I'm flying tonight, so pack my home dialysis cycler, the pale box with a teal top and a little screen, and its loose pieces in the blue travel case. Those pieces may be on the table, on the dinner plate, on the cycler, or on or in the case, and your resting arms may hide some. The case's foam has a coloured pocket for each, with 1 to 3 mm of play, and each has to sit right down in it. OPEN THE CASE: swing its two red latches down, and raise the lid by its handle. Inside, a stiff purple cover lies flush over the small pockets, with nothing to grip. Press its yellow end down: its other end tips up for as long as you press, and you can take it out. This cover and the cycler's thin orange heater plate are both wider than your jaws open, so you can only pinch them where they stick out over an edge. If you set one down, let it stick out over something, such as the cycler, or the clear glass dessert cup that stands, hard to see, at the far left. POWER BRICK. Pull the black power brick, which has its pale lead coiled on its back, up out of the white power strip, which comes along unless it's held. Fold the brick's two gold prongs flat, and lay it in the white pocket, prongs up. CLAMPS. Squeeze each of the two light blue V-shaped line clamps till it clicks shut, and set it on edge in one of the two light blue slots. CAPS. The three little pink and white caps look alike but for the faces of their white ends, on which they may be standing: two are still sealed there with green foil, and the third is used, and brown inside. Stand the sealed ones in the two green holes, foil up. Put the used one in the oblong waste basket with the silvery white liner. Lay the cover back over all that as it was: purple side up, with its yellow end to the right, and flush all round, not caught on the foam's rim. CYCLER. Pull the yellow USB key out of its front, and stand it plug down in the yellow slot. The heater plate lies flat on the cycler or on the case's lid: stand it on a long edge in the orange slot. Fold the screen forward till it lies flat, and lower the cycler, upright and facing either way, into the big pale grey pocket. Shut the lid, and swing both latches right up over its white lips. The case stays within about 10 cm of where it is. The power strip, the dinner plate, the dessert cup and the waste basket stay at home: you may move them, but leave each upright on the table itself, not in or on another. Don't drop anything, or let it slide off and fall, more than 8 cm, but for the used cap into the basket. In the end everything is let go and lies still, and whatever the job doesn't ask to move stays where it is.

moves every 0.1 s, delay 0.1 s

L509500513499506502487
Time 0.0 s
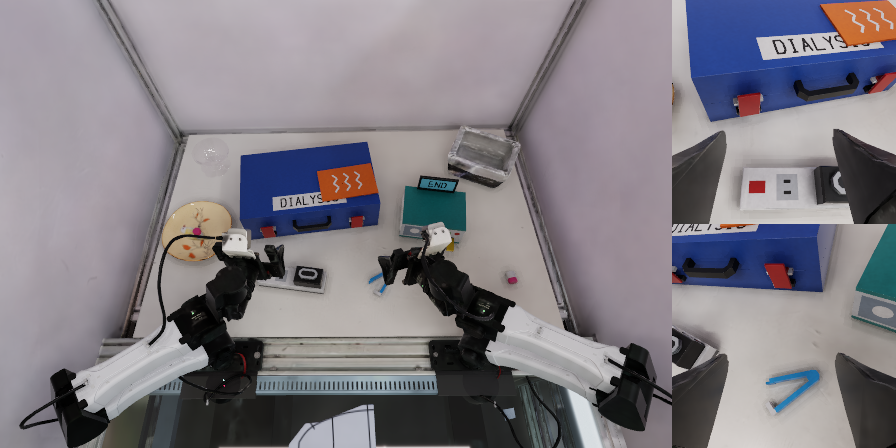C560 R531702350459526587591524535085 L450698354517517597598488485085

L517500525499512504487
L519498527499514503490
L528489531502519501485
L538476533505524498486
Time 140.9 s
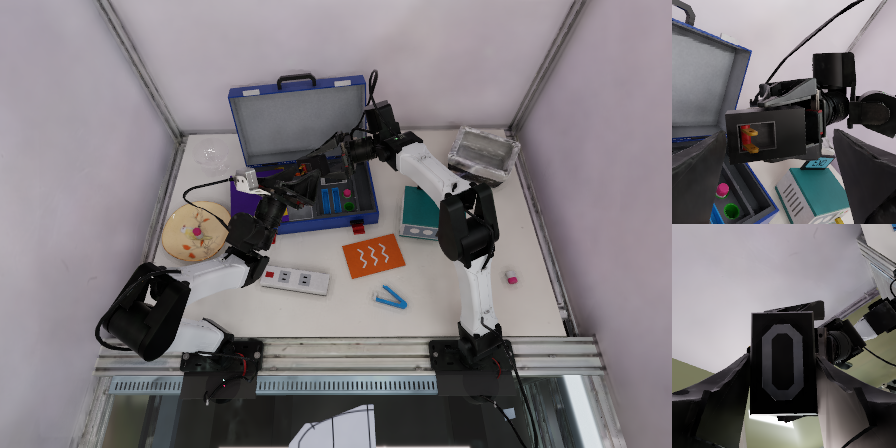C560 R480676394404525493525578443046 L476668387537464586568448449085

L494502502499497500500
L496501501
L498501500
R499498499
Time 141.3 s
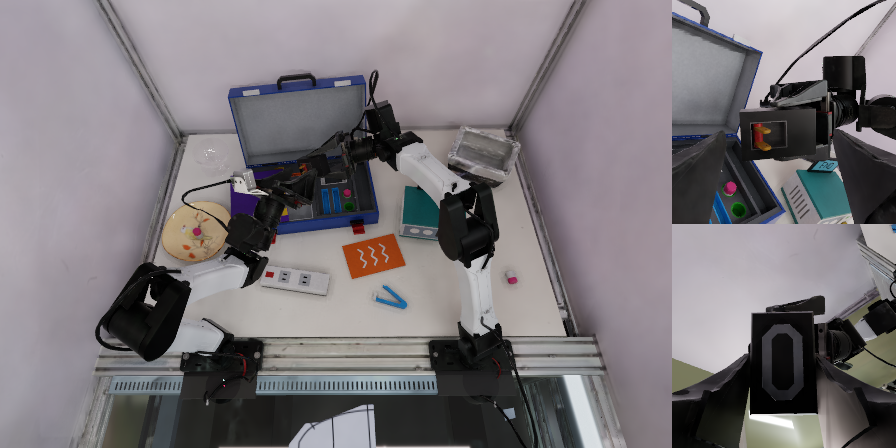C560 R480677394404525494524578443046 L474669387534465587570447452085

hold
hold
hold
hold
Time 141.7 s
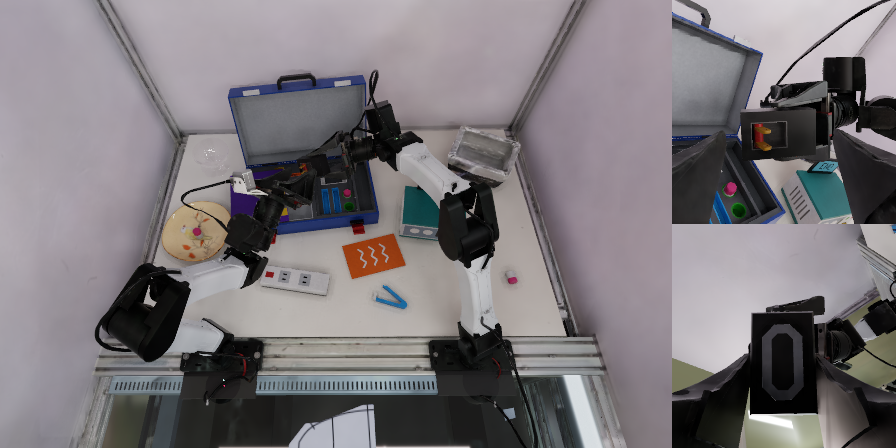C560 R480676394403525494524579443046 L473669387534465587570447452085

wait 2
L508500495497494504500
L515499490495487508500
L517499492495485509500
L515497498496486508500
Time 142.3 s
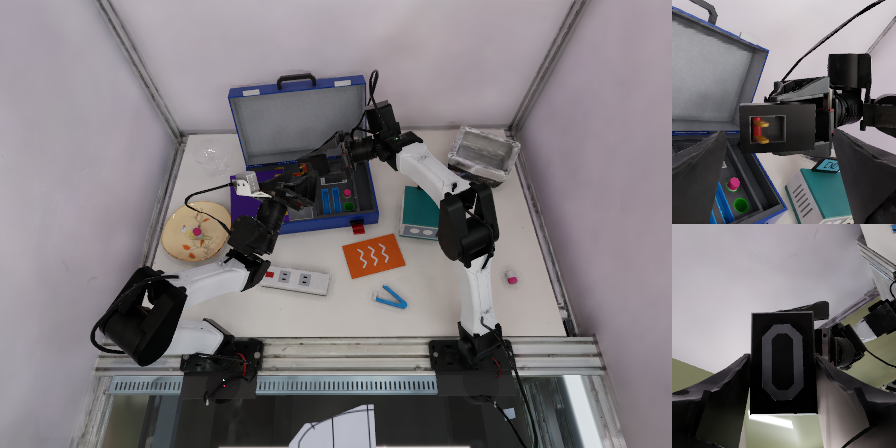C560 R480676394403525494524579443046 L476670384531469590573448456085

L503497512498487506500
L499499518499489503500
L503501515499494502500
L506499512
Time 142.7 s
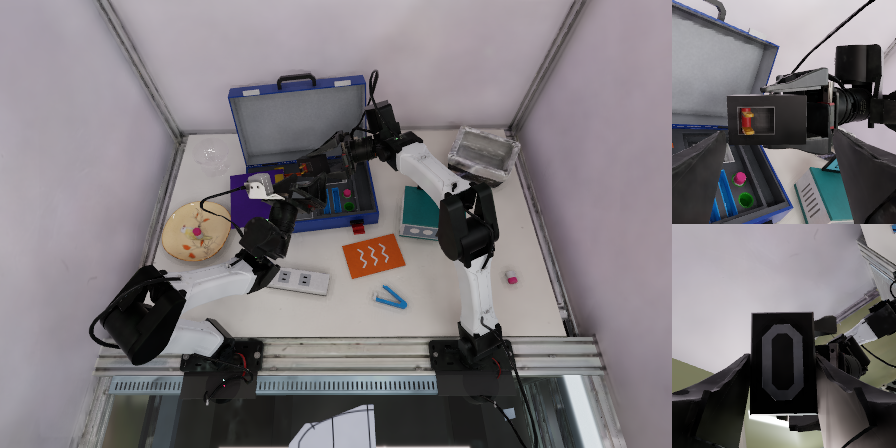C560 R480676394403525494524579443046 L478671385524473593580451465085

L506491508
L505488506
L509487504
L513488503503500499500
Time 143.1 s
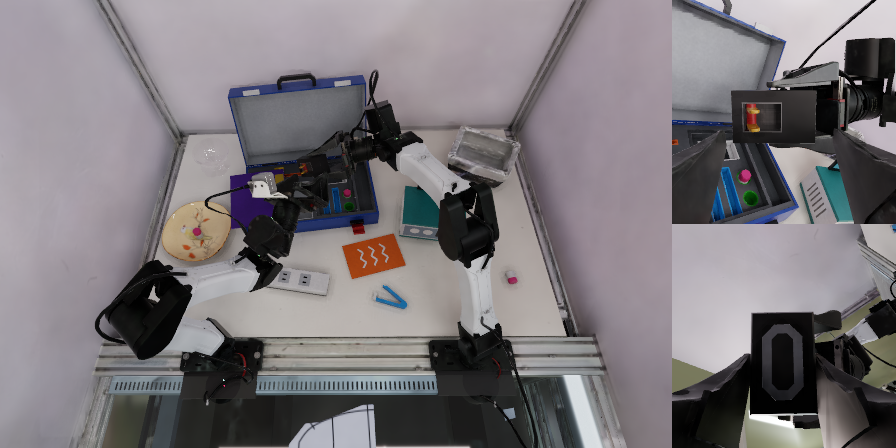C560 R480676394403525494524579443046 L479673386523475594581452467085

L516487504
L517486504
L517484503503501499500
L516483503503501498500
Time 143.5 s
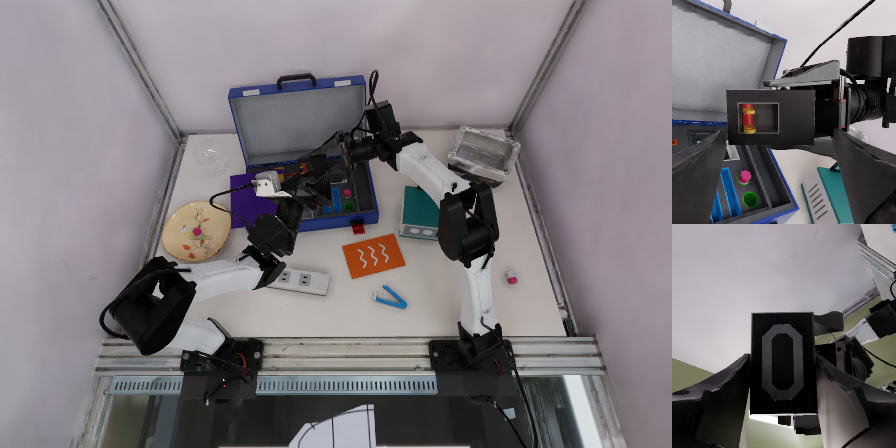C560 R480676394403525494524579443046 L480673387522475594582452468085

L515486504503501499500
L516490506
L517492506
L518491506
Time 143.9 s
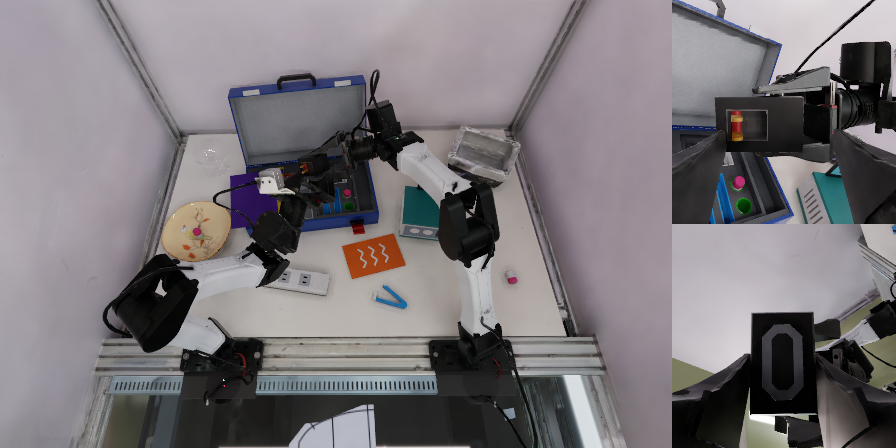C560 R481676395403525494524579443046 L482671388522474594582452468085

R498499498 L516491504
R497499497 L515491502502502499500
R497499496 L514491501502502498500
R497499496 L514491500502503498500
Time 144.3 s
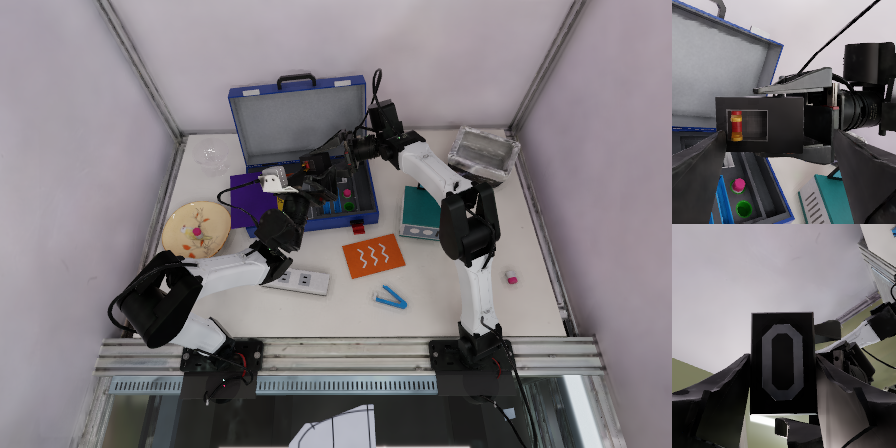C560 R482676396403525495523579443046 L483671389520474594583453469085

R497499496 L513491500502503498500
R497499496 L513491500502503499500
R497499496 L513491500502504499500
R497499496 L512493499502504499500
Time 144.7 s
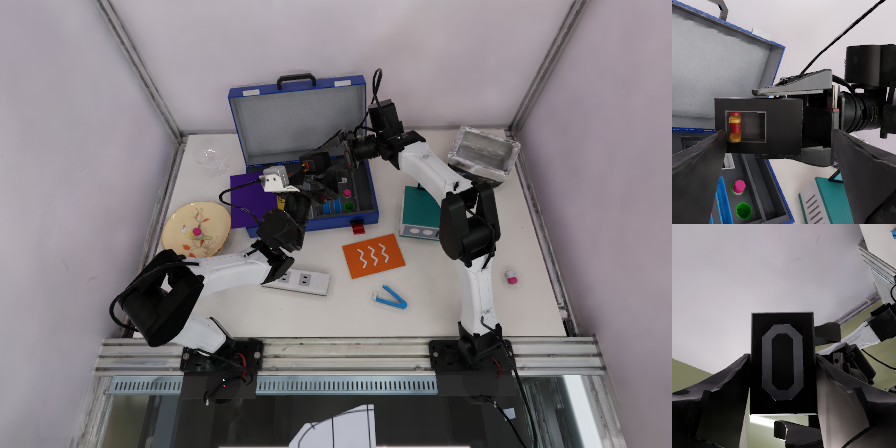C560 R482676396403526496523579443046 L484671389519474595583453471085

R497499495 L510495498502505499500
R497500494 L509496497502505499500
R496500494 L509496497501505499500
R496500494 L509496497501505499500
